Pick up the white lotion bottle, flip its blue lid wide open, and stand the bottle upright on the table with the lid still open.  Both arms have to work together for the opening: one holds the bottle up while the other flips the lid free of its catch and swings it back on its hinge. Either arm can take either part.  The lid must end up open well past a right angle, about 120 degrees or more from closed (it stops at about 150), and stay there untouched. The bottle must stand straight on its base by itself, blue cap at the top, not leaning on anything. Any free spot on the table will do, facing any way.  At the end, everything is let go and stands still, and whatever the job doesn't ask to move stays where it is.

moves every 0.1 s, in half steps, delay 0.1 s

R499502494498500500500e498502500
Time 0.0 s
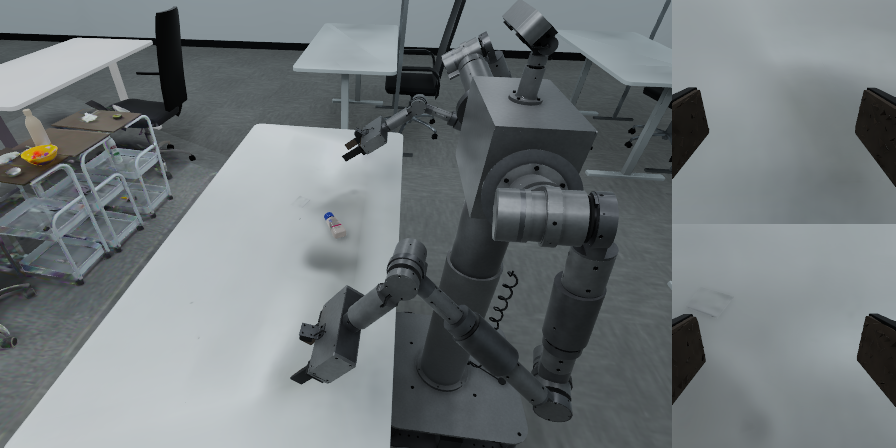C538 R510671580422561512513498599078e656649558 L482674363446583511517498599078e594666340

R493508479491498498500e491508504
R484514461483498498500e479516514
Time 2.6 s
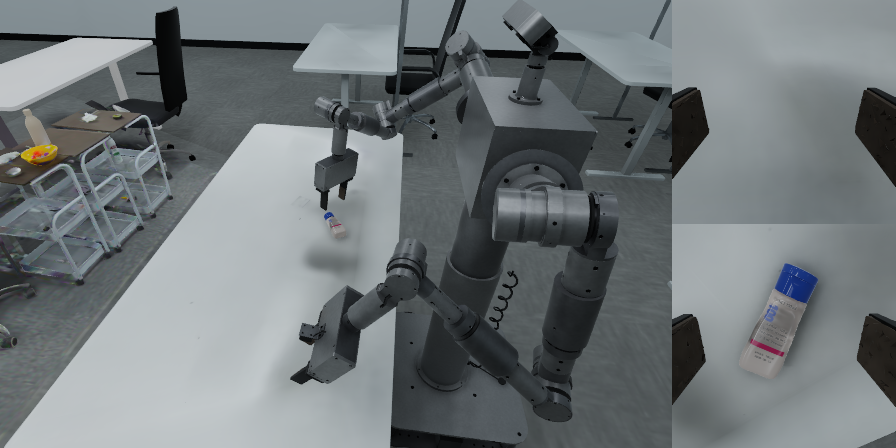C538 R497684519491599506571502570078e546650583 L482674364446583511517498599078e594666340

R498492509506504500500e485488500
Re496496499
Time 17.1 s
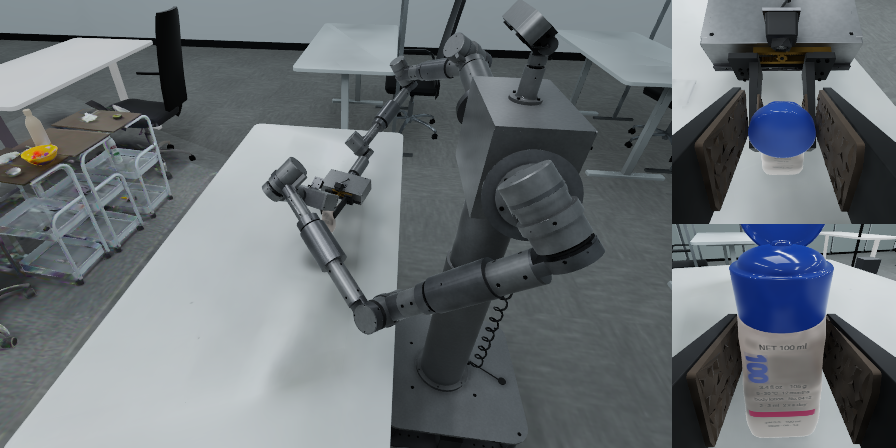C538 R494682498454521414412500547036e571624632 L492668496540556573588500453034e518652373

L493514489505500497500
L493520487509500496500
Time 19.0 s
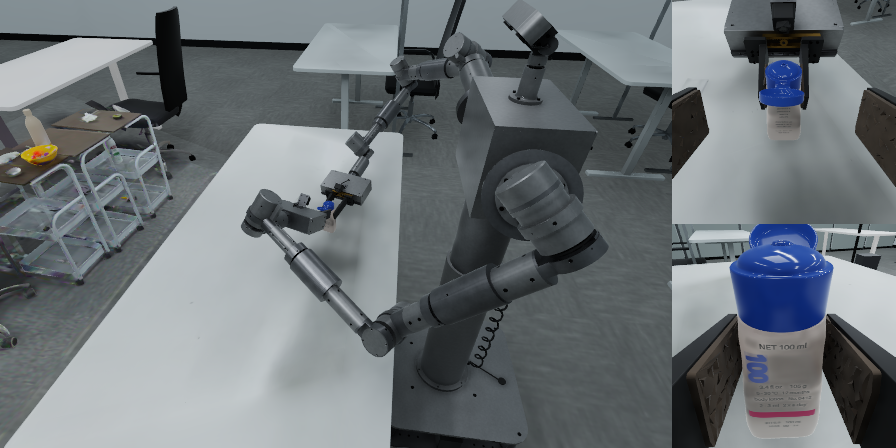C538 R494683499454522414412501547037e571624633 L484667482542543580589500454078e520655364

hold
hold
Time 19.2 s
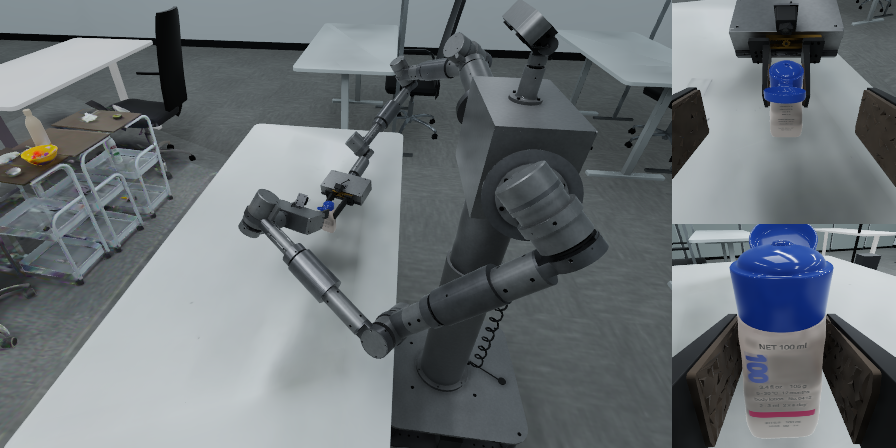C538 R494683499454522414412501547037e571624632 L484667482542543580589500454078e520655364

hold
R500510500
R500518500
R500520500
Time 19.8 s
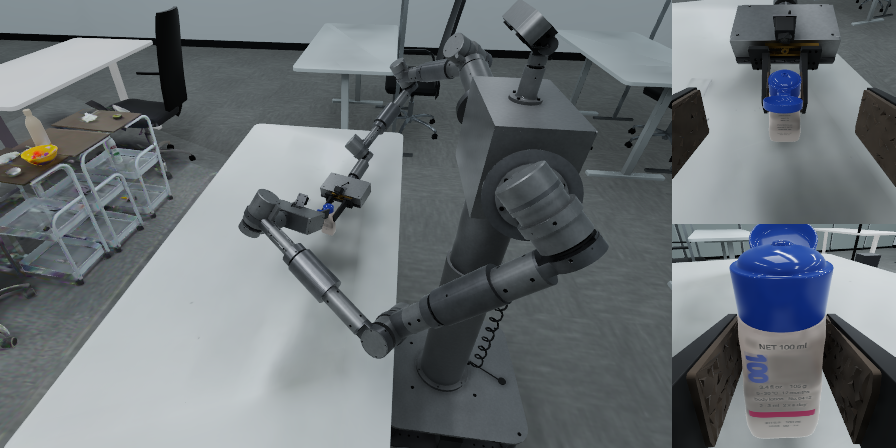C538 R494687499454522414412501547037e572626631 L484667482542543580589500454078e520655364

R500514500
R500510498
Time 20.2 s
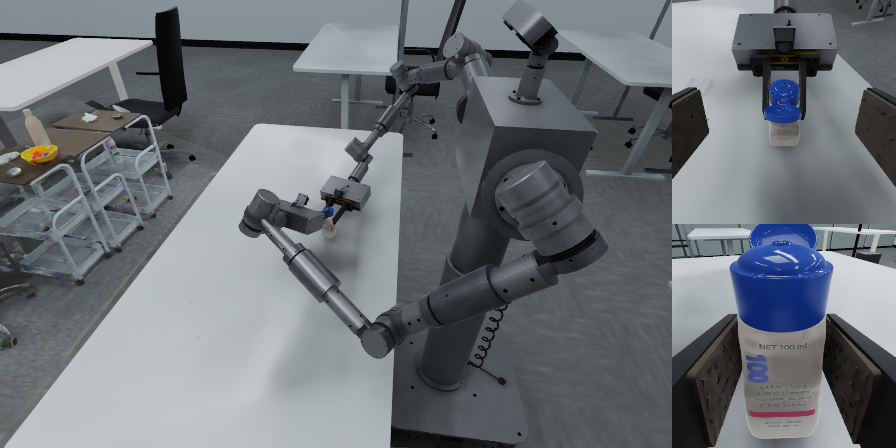C538 R493689499454521414412501547037e572628630 L484667482542543580589500454078e520655364

R500510500e513514495
R500510500
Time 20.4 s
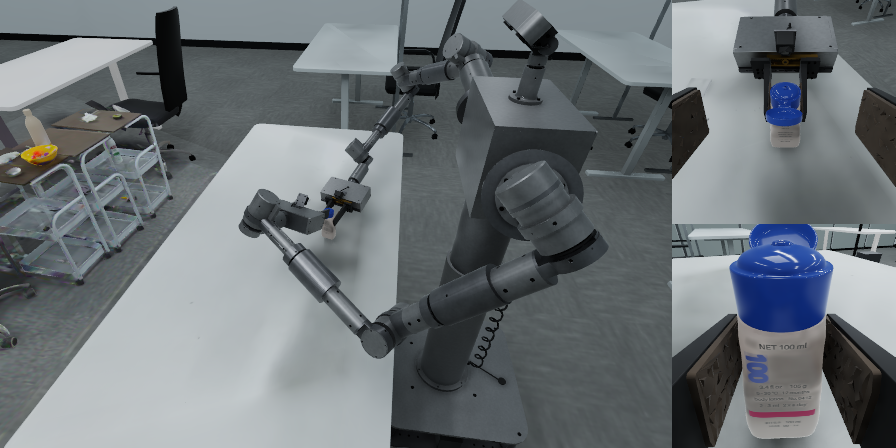C538 R494691499454522414412500547037e573629630 L484667482542543580589500454078e520655364

R500508500
R500508500
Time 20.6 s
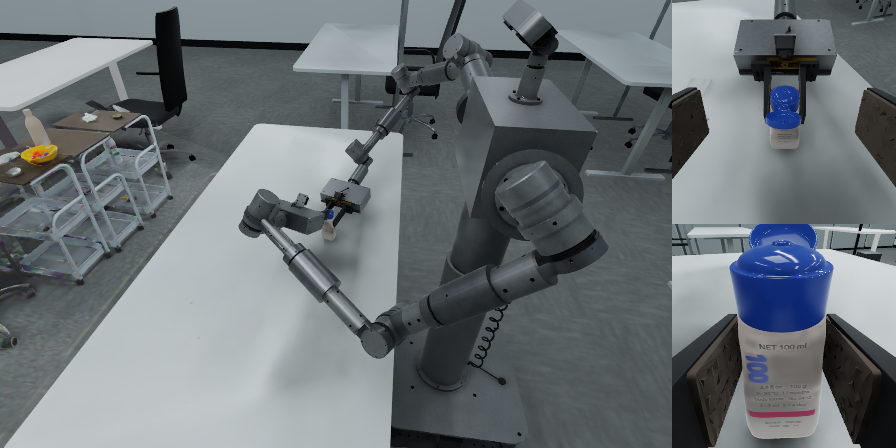C538 R493691499454522414412500547037e573630629 L484667482542543580589500454078e520655364

R502508500
R502508500
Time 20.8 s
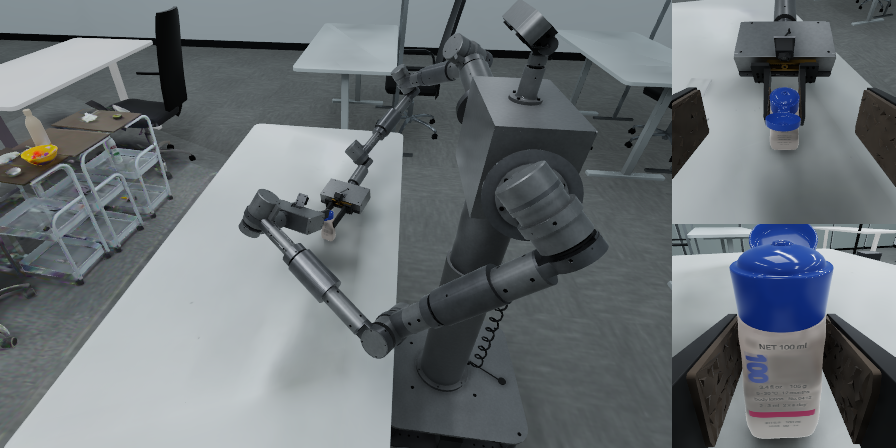C538 R493692499454522414412501547037e574630629 L484667482542543580589500454078e520655364

R500508500
R500508500
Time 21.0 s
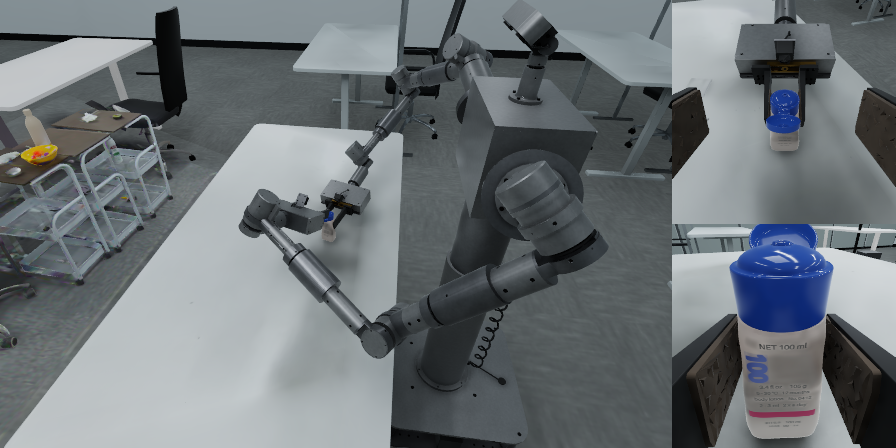C538 R493693499454522414412501547037e574631629 L484667482542543580589500454078e520655364

R500508500
R500508500
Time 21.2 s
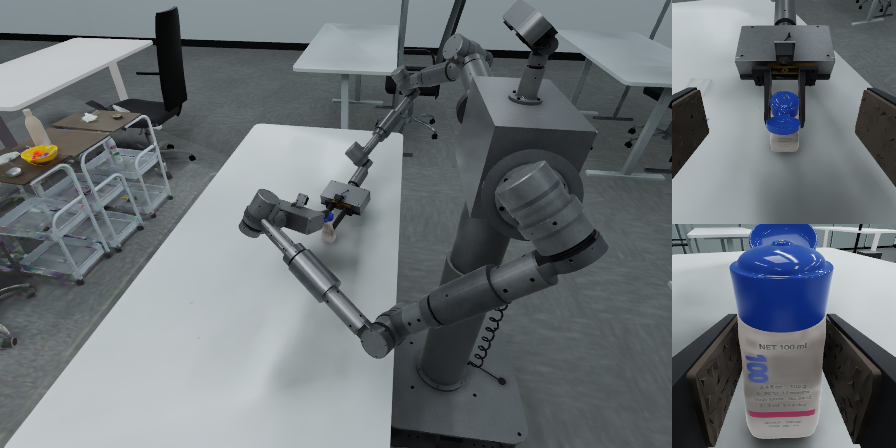C538 R494693499454521414412501547037e574631628 L484667482542543580589500454078e520655364

R500508500e511512495
R500506500e513512495
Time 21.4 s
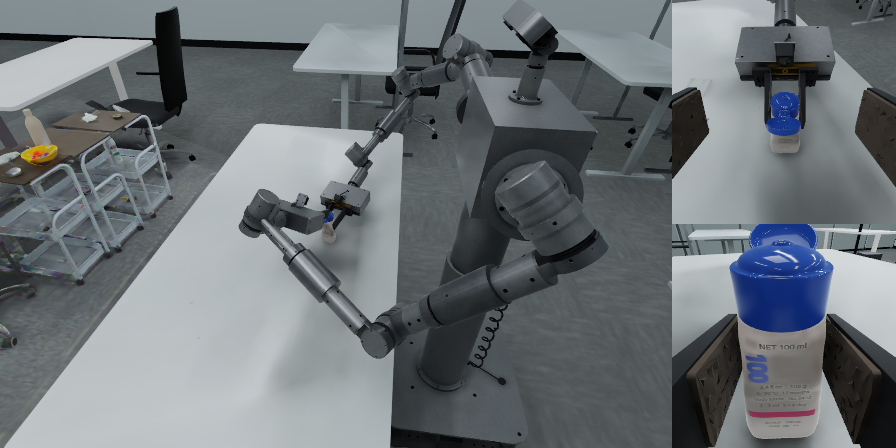C538 R493693498454520413412501547037e575632628 L484667482542543580589500454078e520655364

R502504500
hold
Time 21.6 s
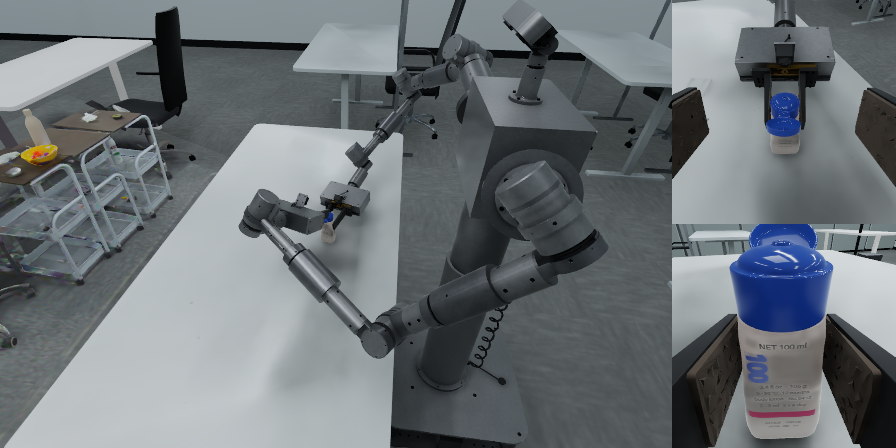C538 R493693498454520413412501547037e575633628 L484667482542543580589500454078e520655364

hold
hold
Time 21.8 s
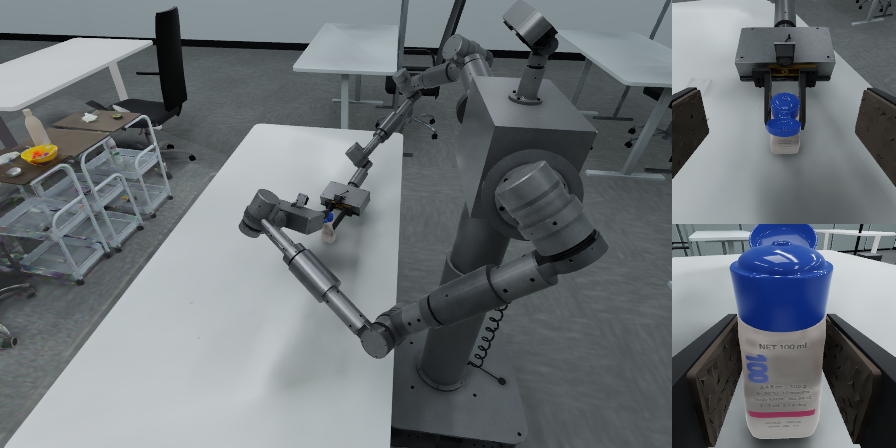C538 R493693498454520413412501547037e575633628 L484667482542543580589500454078e520655364

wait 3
R500502502502500500520
R500502500502500500520
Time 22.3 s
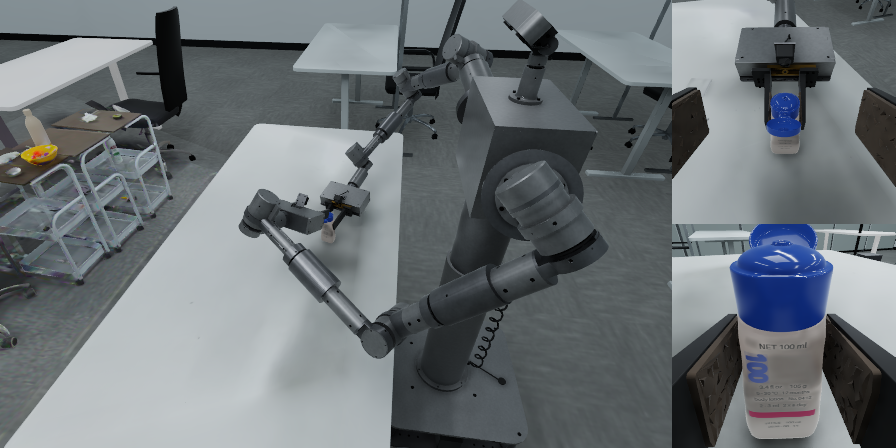C538 R493693498454520414412501547039e575633628 L484667482542543580589500454078e520655364

R502504500500500500514
hold
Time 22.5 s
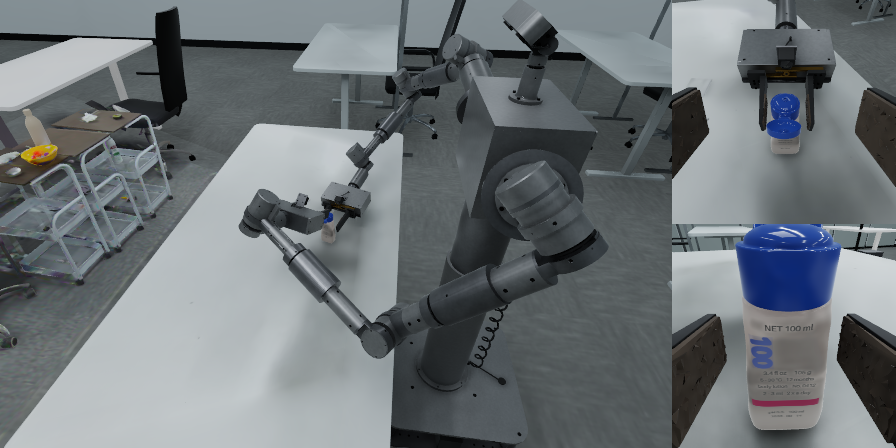C538 R494695499454521414412501547056e575633628 L484667482542543580589500454078e520655364

hold
hold
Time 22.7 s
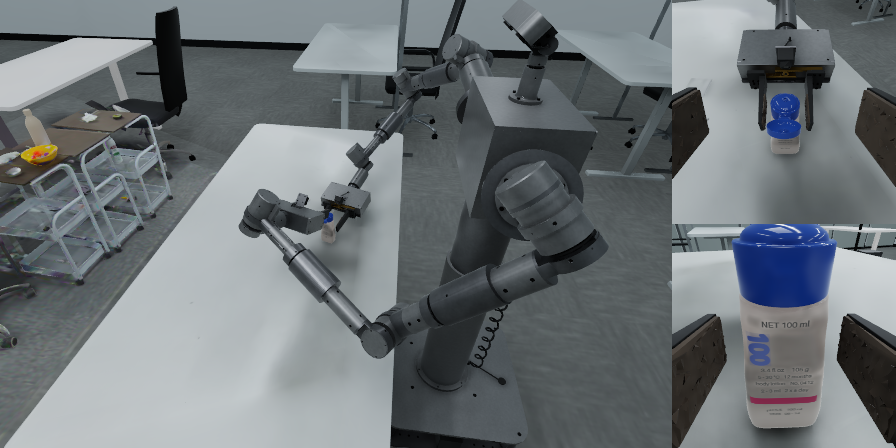C538 R494695499454521414412501547056e576633628 L484667482542543580589500454078e520655364

R509482518500500500522
R520466538500500500522
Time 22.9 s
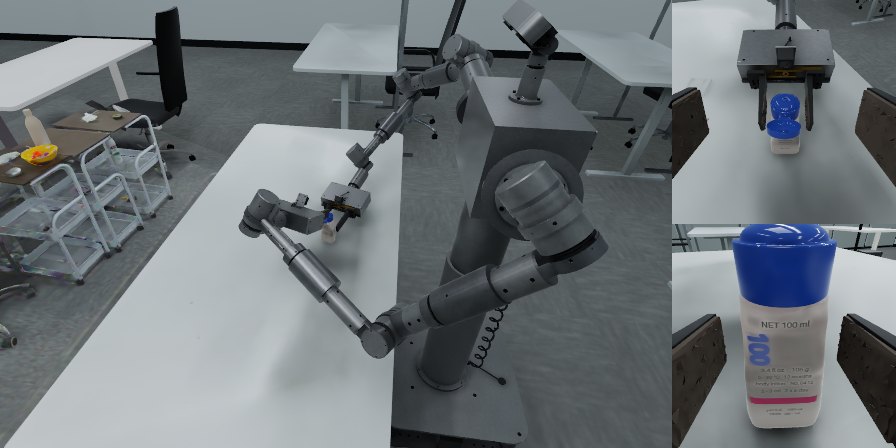C538 R495693500454521414412500547073e577631629 L484667482542543580589500454078e520655364

R529450557500500500505
R534440568
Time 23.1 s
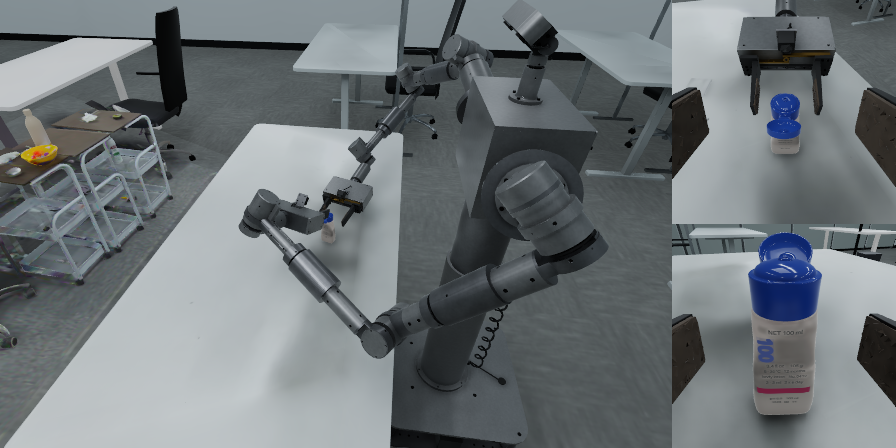C538 R498688505454521414412501547078e580626634 L484667482542543580589500454078e520655364

R534440568
R533444564
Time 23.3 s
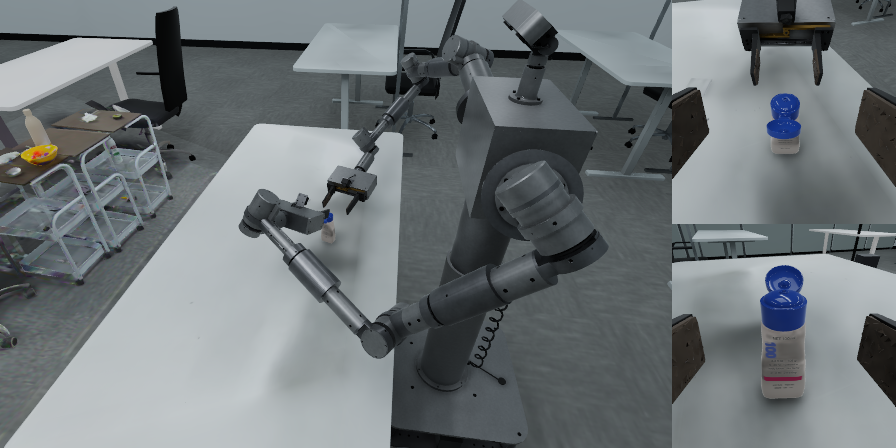C538 R501681513454521414412501547078e585618639 L484667482542543580589500454078e520655364

R518470537
R503494512
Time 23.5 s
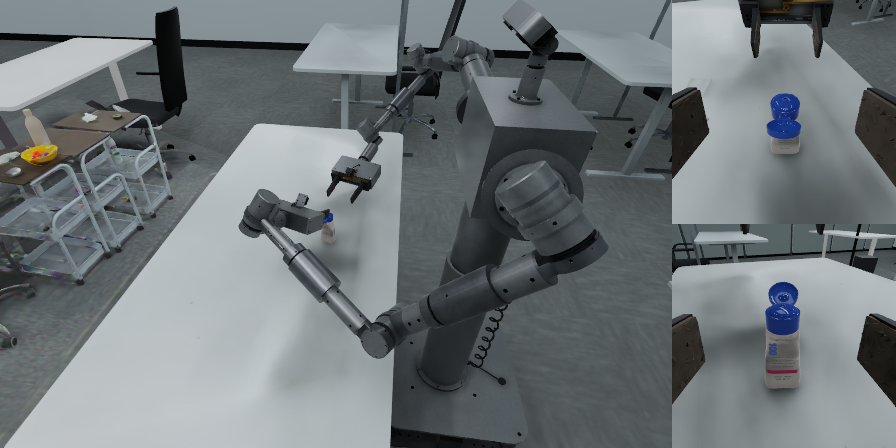C538 R504677517454521414412500547078e588614641 L484667482542543580589500454078e520655364

hold
hold
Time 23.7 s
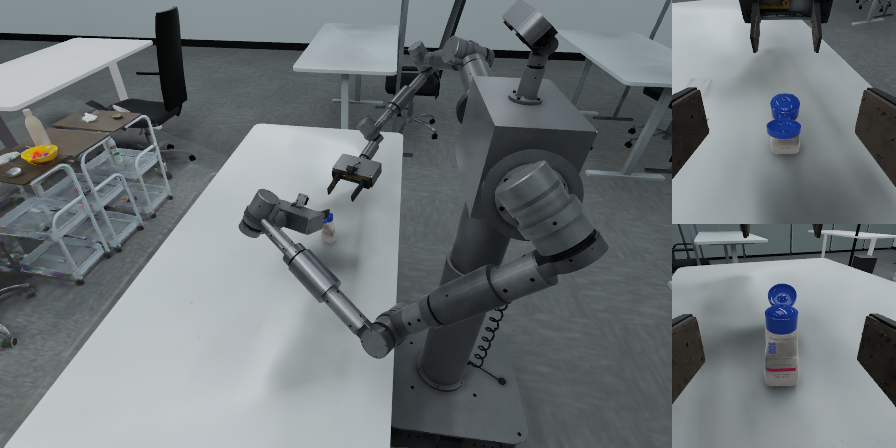C538 R504677517454521414412501547078e589613642 L484667482542543580589500454078e520655364

hold
hold
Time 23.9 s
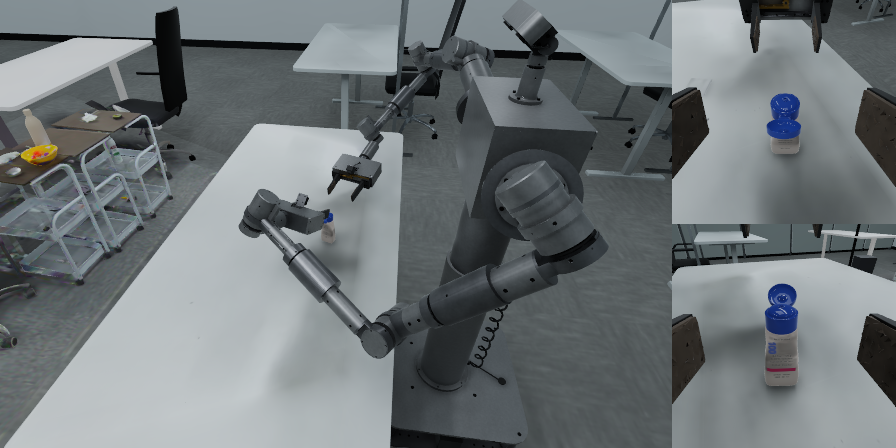C538 R504677517454521414412501547078e589613642 L484667482542543580589500454078e520655364

hold
hold
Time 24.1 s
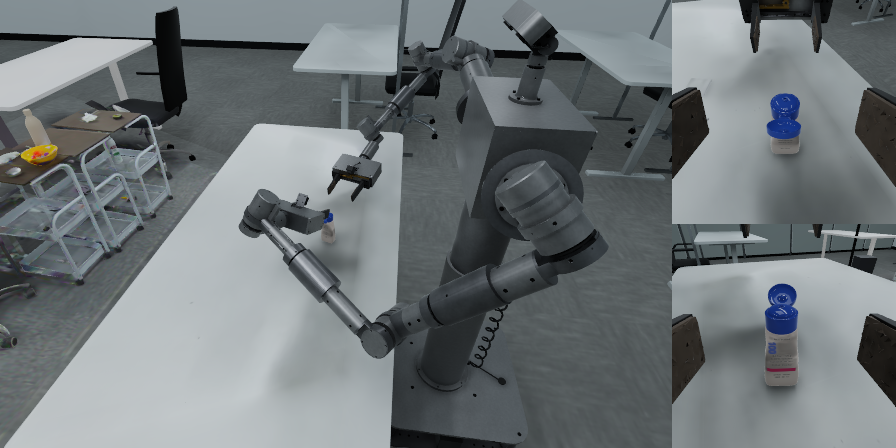C538 R504677517454521414412501547078e589613642 L484667482542543580589500454078e520655364

hold
hold
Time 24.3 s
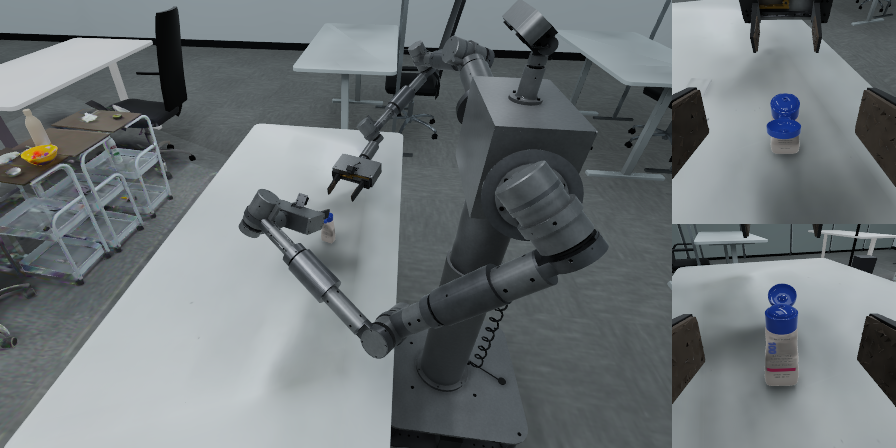C538 R504677517454521414412501547078e589613642 L484667482542543580589500454078e520655364

hold
hold
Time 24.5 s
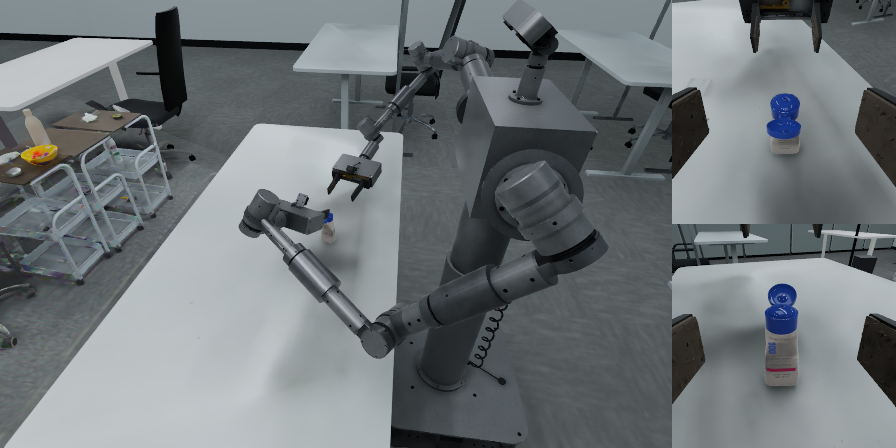C538 R504677517454521414412501547078e589613642 L484667482542543580589500454078e520655364

hold
hold
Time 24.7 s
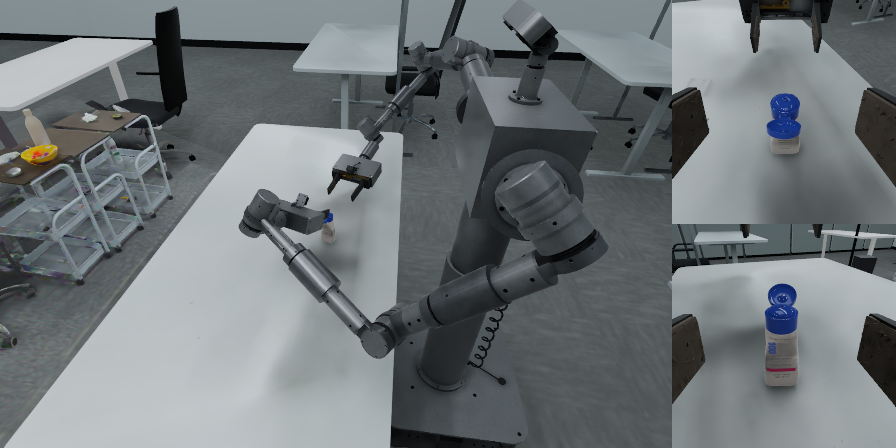C538 R504677517454521414412501547078e589613642 L484667482542543580589500454078e520655364

done
